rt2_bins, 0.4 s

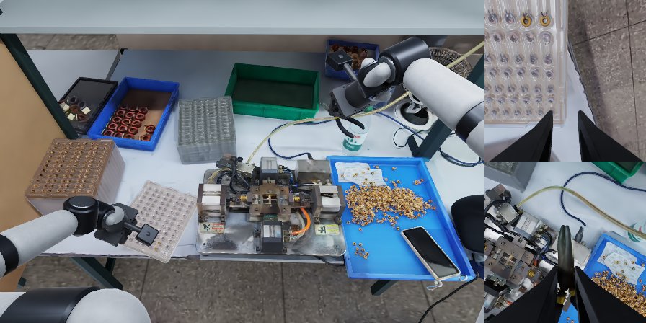R 584 -191 369, 44 25 -87, 49 -87 0, 15. L 373 357 91, 3 8 -100, -94 33 0, 22. Camera 19 29 877, 62 1 -78, 1 -100 0

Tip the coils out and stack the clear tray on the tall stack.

0 128 128 128 127 128 128 255 133 142 114 128 128 128 208
